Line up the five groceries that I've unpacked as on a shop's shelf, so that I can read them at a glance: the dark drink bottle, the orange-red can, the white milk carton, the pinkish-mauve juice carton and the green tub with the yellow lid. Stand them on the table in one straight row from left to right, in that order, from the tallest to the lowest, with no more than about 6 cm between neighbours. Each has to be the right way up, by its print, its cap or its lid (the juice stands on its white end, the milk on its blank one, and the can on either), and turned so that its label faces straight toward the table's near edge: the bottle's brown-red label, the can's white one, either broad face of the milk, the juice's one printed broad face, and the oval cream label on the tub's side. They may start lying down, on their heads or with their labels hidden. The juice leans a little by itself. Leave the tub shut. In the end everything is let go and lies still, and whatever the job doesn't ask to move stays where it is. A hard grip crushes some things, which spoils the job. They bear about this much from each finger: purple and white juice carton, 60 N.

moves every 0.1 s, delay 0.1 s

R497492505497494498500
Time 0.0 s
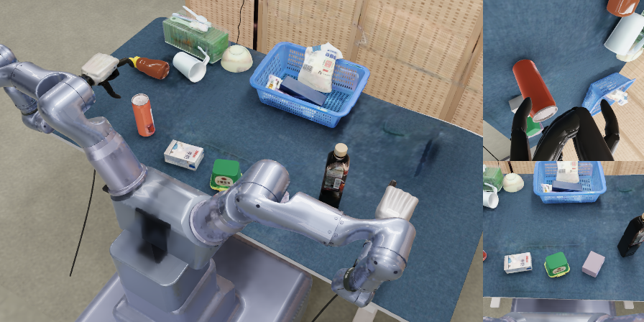C550 R592770436476574563543450575097e565697362 L407761547571570509537452579096e354691485

R493483510495487497500
R494476513494483495500
R495477512493482493500
R496475513493482491500
R496474513494483491500
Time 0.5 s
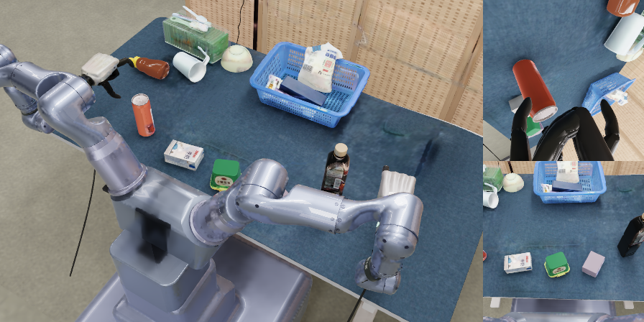C550 R588759442467582547517456588097e566684366 L407761547571570509537452579096e354691485

R495472514495483491500
R494472514495482491500
R493472514496481491492
R492473513496482491492
R489475513497482491493
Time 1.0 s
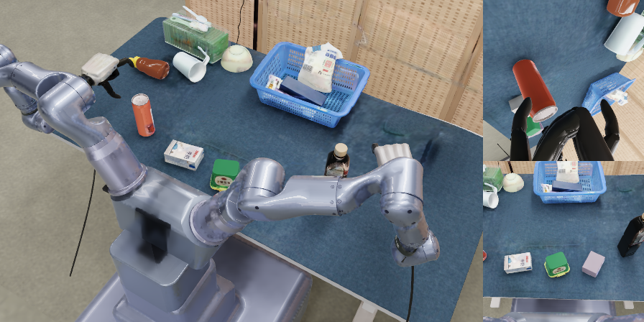C550 R584744449468590528479464591091e565670374 L407761547571570509537452579096e354691485

R488476513497482491500
R487478512497481491494
R486479512497481491500
R484482511497481492495
R484483510498481492500
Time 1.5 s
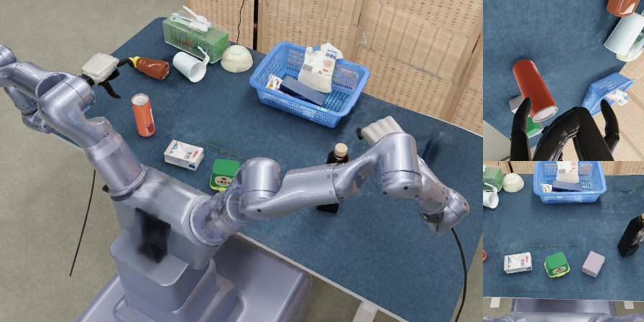C550 R578735454473595514449474582081e564664380 L407761547571570509537452579096e354691485

R484486509498481492494
R483489509498482493500
R482492508498481493500
R483495507498482493500
R489497505499489495500
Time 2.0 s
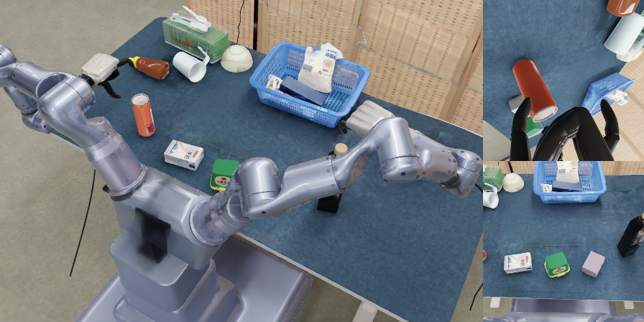C550 R570730458483599503423485562074e564663387 L407761547571570509537452579096e354691485

R491499504500490496500
R491501503500489495500
R490501504500489496500
R493500502500492498500
R494501502500492497500
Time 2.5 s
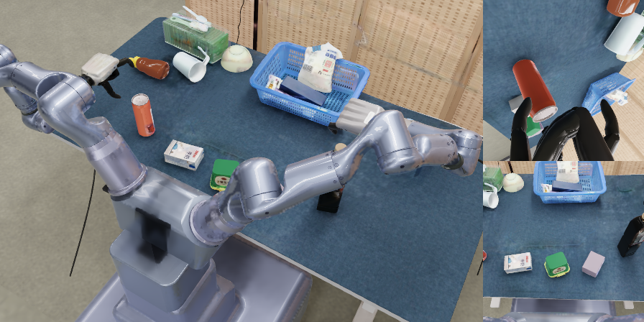C550 R566730459490600500412492547074e565665393 L407761547571570509537452579096e354691485

R494503502500491496500
R493503503500490496500
R493503502500491497500
R496501502501495498500
hold
